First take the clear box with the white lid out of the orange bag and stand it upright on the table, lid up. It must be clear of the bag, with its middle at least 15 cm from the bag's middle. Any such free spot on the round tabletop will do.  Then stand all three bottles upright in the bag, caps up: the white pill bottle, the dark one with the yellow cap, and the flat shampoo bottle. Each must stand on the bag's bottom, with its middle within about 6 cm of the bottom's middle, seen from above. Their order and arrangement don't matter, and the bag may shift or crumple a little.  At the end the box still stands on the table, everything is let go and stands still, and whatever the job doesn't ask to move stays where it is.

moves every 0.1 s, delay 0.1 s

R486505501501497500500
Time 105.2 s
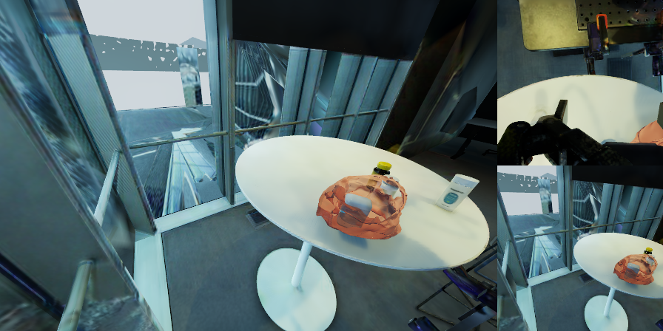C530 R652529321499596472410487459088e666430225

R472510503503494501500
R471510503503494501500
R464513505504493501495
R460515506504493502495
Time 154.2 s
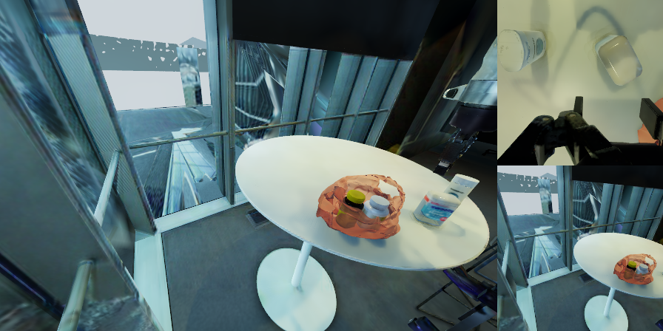C530 R638559347500600499415500447060e656430248

R547494508
R538494507
R537494508
R533495509501497500500
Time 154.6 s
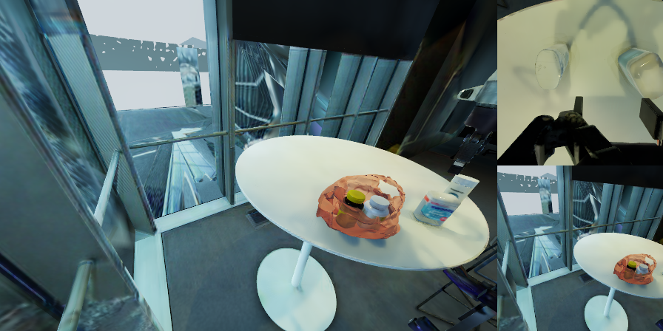C530 R648560348500600499415500447060e658431248

R533495510501497500500
R531495511
R528496511500497500500
R520496510500497500500
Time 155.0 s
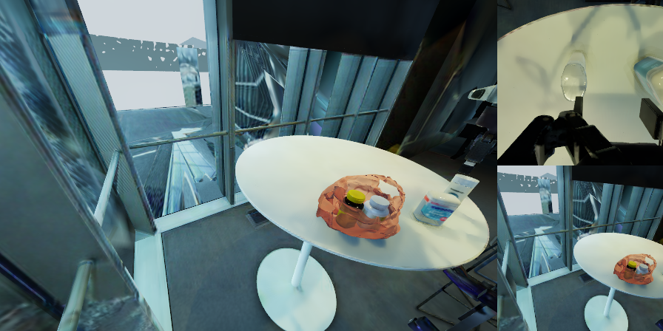C530 R656560349500600500415500447060e659431249

R517497510500497500500
R516497510500497500500
R516497509500497500500
R517497509500497500500
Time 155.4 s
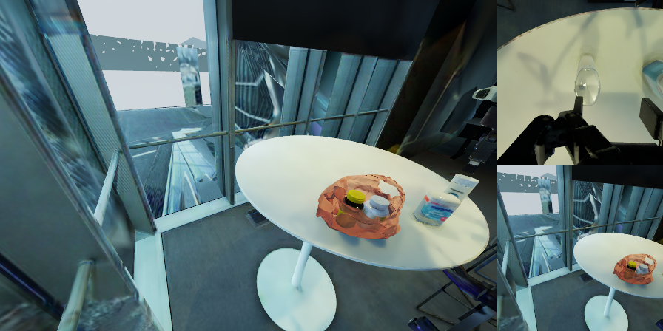C530 R660560350500600500415500447060e659431249

R517497509500497500500
R517497509500497501500
R515497509500497501500
R512497509500497501500
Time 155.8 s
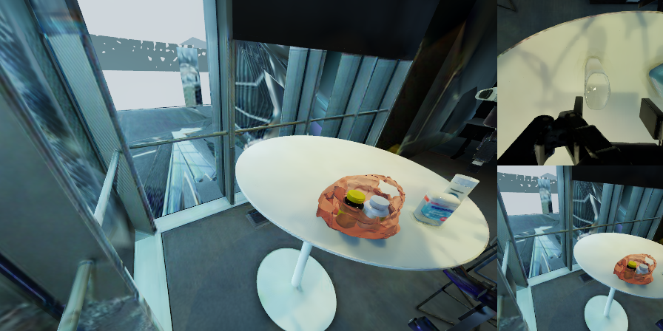C530 R664560351501600499415500447060e660431250

R508497508
R506496507
R505496507
R505496507
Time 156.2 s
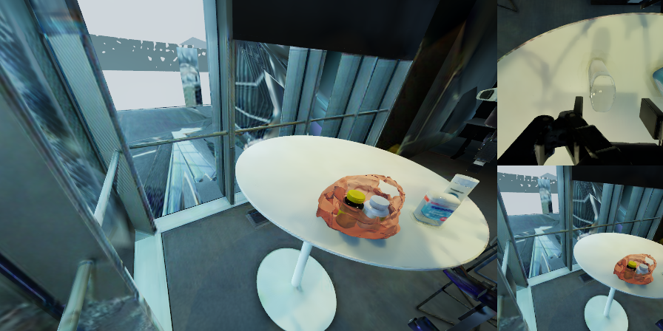C530 R664560351501600499415500447060e660431250

R504497506
R502498503
hold
hold
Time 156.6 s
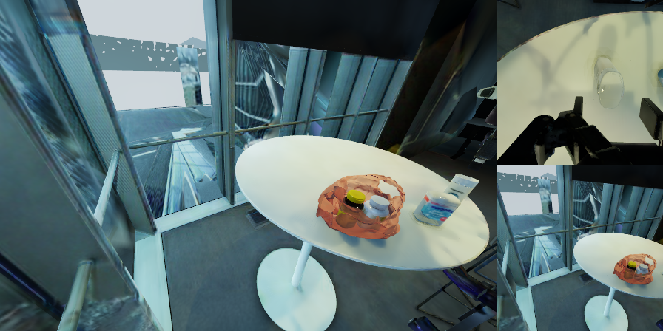C530 R666559353500600500417501445060e660431251

R498500498
R498499498
R499499498
R499499498
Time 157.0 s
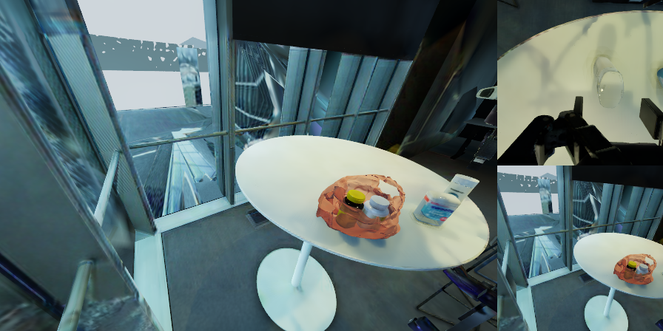C530 R666559353500600500417500445060e659431251

hold
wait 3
R499507499500502500500
R498515497500503500500
R498524497500504500500
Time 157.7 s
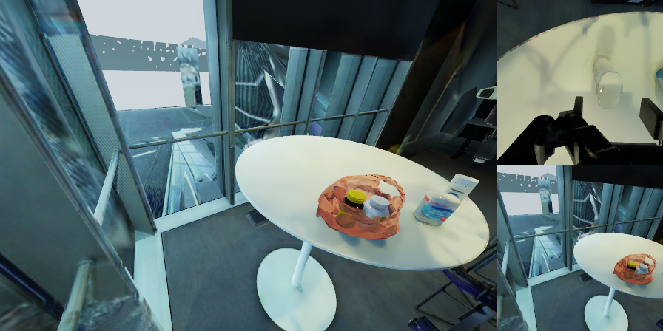C530 R666560352499600499416499445060e659431252

R498532497501504499500
R499534499502504499500
R499533500502503499500
R499525501502502499500
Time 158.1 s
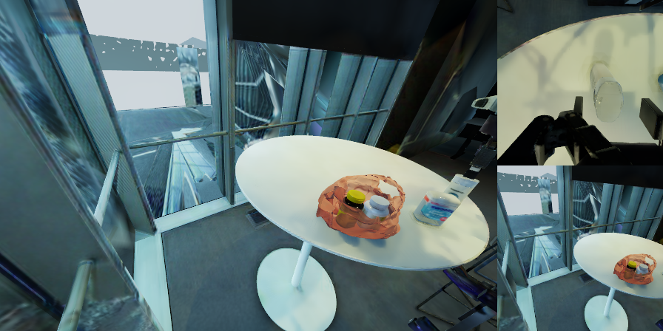C530 R666566351499600498415498447060e658432256

R499518503503502499500
R498511503503501500500
R498508503503501500500
R498506502503501500500
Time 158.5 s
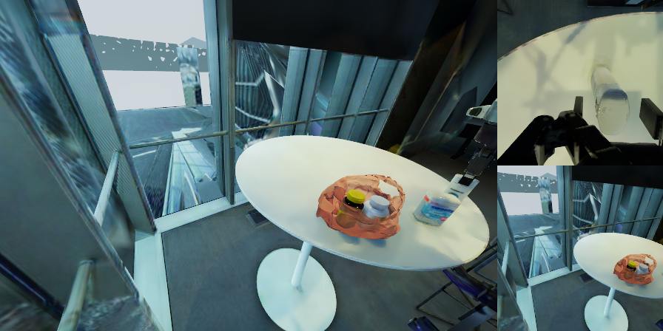C530 R666571351500600497415498448060e657433259

R499505502503501500500
R499505502503500500460
R499505502503500500460
R499505502503500499460
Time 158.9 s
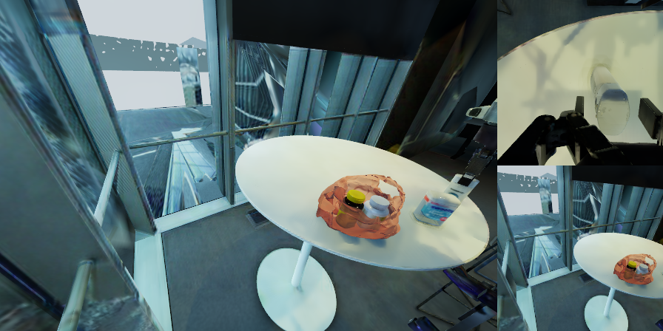C530 R665571351499600497414498448048e657433260

R499505501503500499460
R499505500502500500461
R499503499501500500469
R499503498501500500470
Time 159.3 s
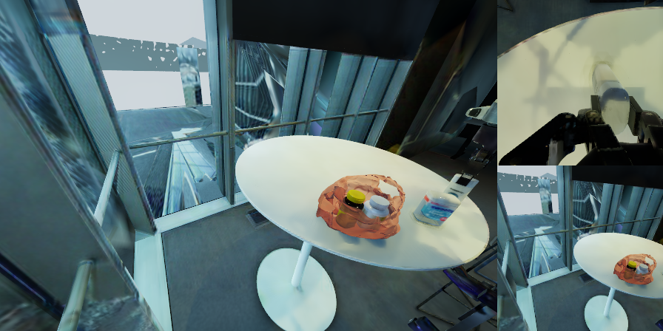C530 R665572352500600499414499448030e657434260

R499503498500500500470
R499488498
R499474497
R500464497
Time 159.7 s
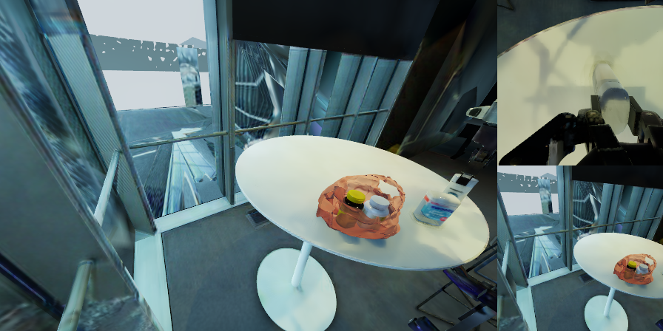C530 R665572352500600500414500448030e657433259

R500455496
R501460497
R502469496
R503480496
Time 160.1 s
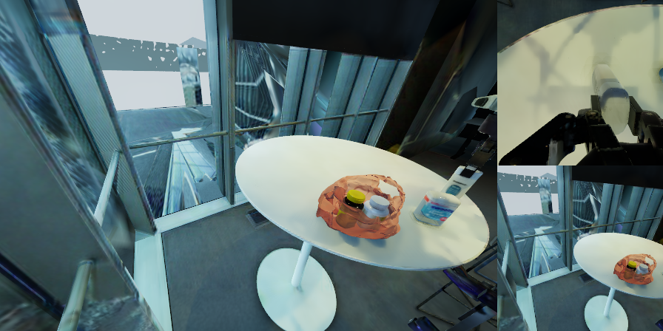C530 R664564353498600501415499447030e658432255

R504487495498502497490
R505490496498502497490
R505490496498502497490
R503490497
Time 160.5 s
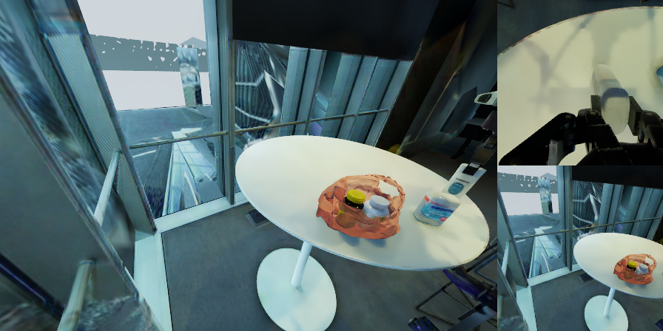C530 R665562352499600500415499448030e659431252

R502491499
R501494500
R500497500
hold
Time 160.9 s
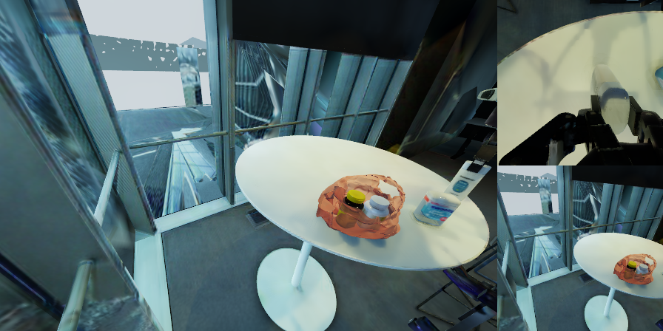C530 R665560352500600500414500449030e660431251

R500502500
R500502500
R500502500
R500502500
R500502500
R500502500
R500502500
R500502500
R489492499500501500490
R477481498500502500490
R460466497500504500490
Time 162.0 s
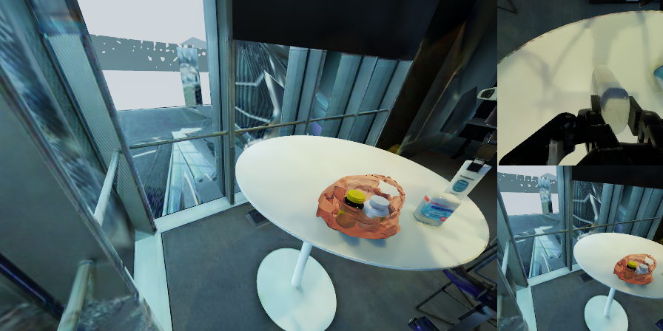C530 R664559351500600499414500449030e660431250

R447451496501505501490
R439443495501506501490
R437442493502507501490
R442456492501508500490
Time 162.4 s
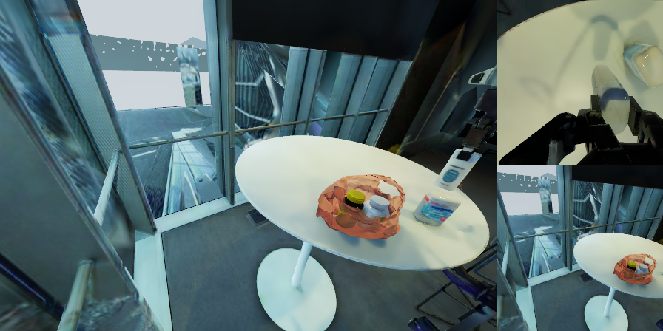C530 R646546351500600499411499454030e659430244

R448470493501508500490
R452483494500508500490
R465491496500507500490
R463495497500507500490
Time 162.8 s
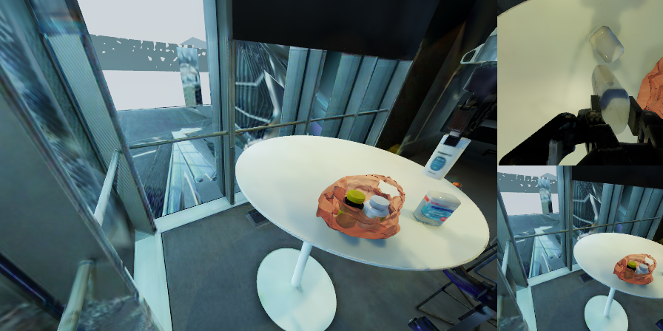C530 R631539348501600500408501461030e658429240

R460496497500507501490
R453497497499508501490
R459498499499507501490
R457499499499507502490
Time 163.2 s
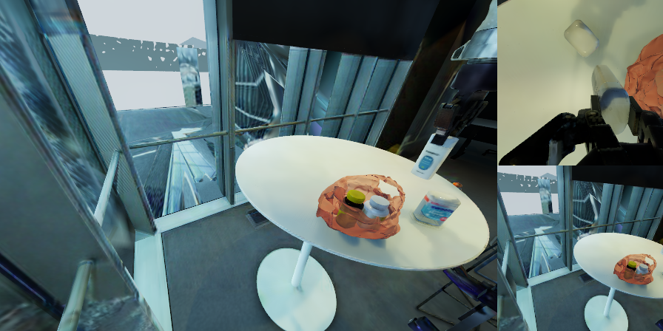C530 R622538347502600501406502466030e657429240

R454500500498508502490
R449500499498509502490
R456500499498507503490
R454501499498507503490
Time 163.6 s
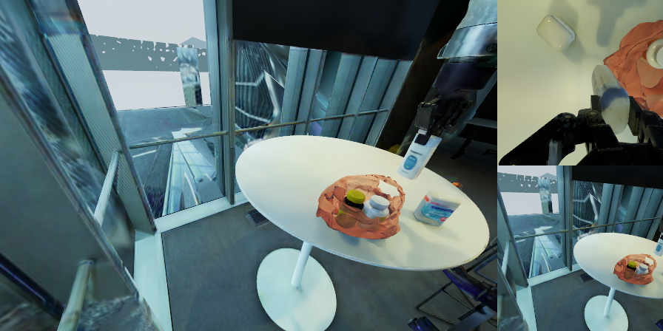C530 R610538346502600502404503473030e654430242

R452501499498508503490
R448500498498509503490
R454500498498507502490
R454507498497507502490
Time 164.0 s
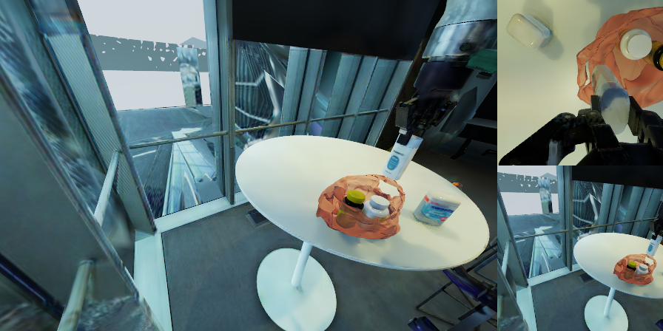C530 R598538345502600502402502480030e651430245

R454513498497508502490
R451518498497509503490
R461515500497507503490
R471525502498504503490
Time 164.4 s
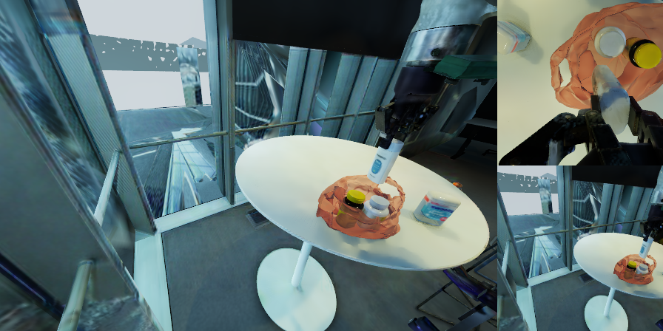C530 R587541344503600501401503487030e647431249

R481535504499503504490
R485544505499502504490
R488540503499502504490
R489541501499501504490
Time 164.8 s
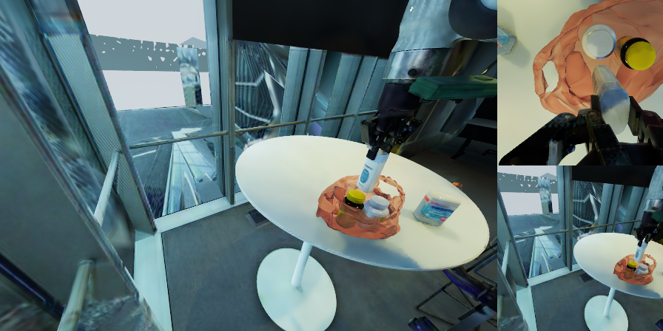C530 R583549344503600500401503488030e642433254

R490538500500501504490
R491536500500501504490
R492530499500501504490
R493526499500502504490
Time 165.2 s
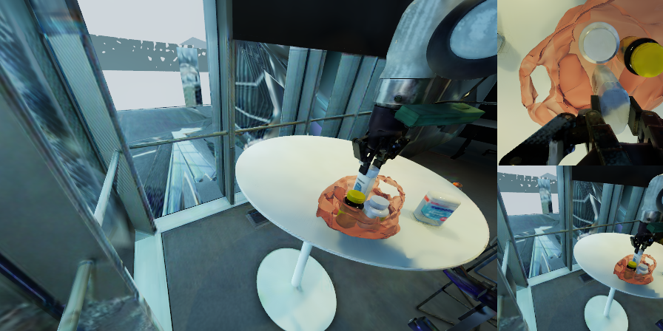C530 R583561345503600500401503488030e639435259

R493521499500502504490
R493518499500502504490
R493514499500501504490
R494513500500501504490
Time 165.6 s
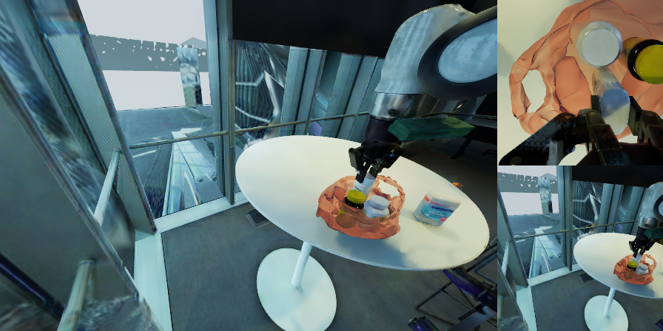C530 R583566345503600500401503488030e637437262

R494512500500501504490
R494512499500501504490
R494512499500501503490
R494512499500501503490
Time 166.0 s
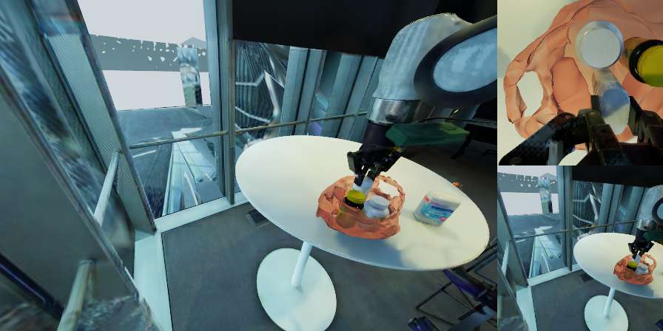C530 R582569345503600500401503488030e636437263

R494509500500502503490
R494507500500502504490
R494504500500501504490
R494503500500501504490
